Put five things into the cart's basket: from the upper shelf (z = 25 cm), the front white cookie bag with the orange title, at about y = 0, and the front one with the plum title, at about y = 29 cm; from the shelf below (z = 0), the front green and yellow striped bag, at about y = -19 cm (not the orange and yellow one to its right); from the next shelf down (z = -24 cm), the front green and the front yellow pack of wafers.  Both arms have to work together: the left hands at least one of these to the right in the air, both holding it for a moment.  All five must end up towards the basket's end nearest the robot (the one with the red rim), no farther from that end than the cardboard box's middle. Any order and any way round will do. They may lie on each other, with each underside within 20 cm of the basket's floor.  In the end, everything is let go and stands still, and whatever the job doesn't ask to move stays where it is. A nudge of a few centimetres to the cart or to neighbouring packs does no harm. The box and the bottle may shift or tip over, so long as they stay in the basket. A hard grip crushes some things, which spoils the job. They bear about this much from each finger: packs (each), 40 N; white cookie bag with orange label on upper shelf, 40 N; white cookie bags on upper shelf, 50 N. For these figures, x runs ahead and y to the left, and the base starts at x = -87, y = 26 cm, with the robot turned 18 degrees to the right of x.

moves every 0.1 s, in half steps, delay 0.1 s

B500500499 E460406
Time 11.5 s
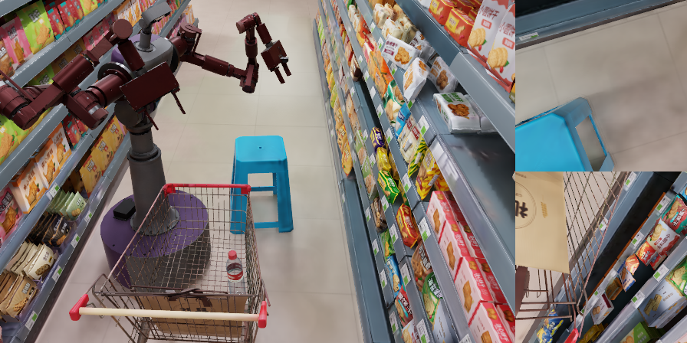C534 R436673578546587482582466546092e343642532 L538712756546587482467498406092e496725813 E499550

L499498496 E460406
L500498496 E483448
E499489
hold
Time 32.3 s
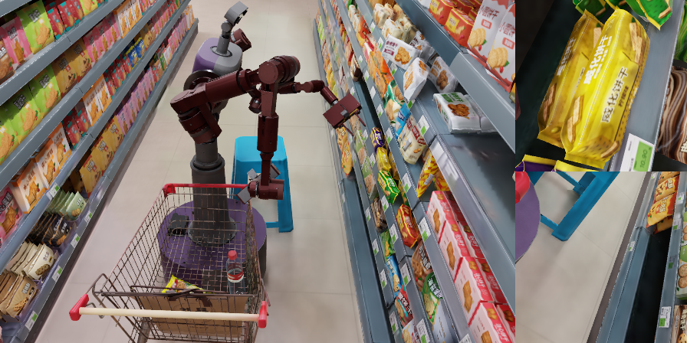C534 R513747601509549587576440526063e518622558 L621755711554540426423559475062e511758817 E492534

R634504528512512497500
R632512527510512500500
R632516527508514500500e516532488
R632518527506514501500e513532485
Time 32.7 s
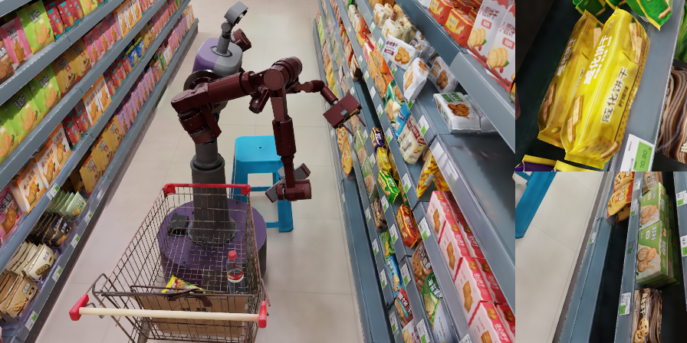C534 R538747605518542589577438514063e521626558 L621755711554540426423559475062e511758817 E492534

R633516524506514499500
R631516525506514499500
R631516523506514501500
R631516523505514503500
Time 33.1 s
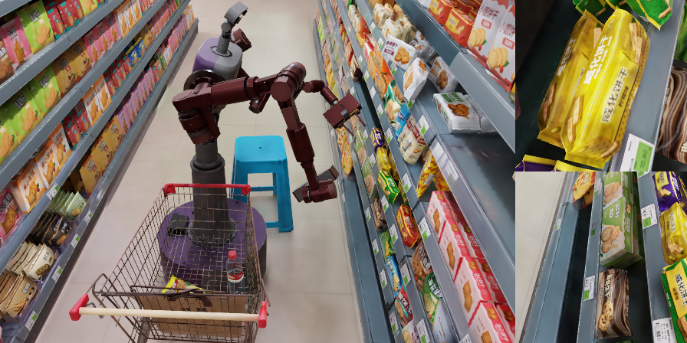C534 R570750611528537588578437502063e526634558 L621755711554540426423559475062e511758817 E492534

R629516525505514503500e523544501
R617512524504512501500e518542498
R607510518504512501500
R590510516502512501500
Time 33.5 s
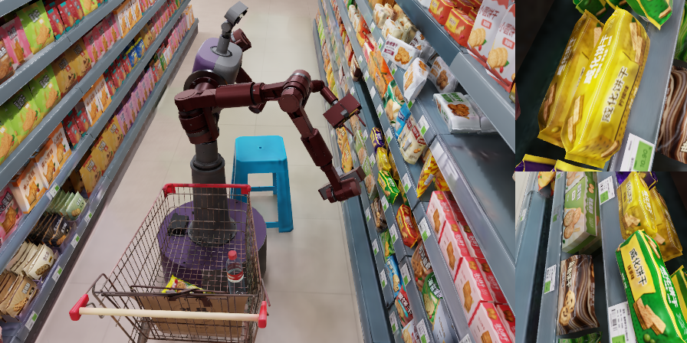C534 R596753616536535586579439491063e532643560 L621755711554540426423559475062e510758817 E492534

R578508517502510501500
R563508514502506501500
R552506512500504502500
R547506509500506502500
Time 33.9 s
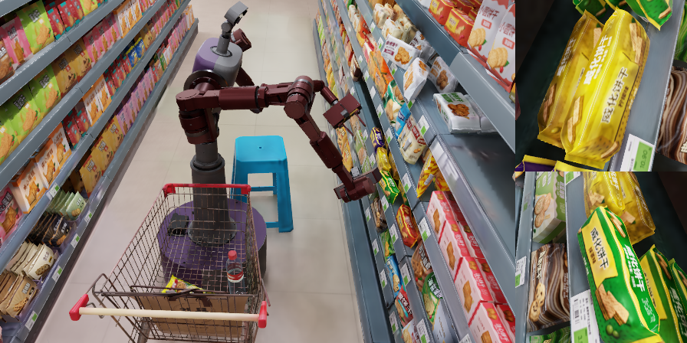C534 R612754618541534584579440485063e536649563 L621755711554540426423559475062e511758817 E492534

R545504508e506522499
R524502505e501514494
R507500503
hold
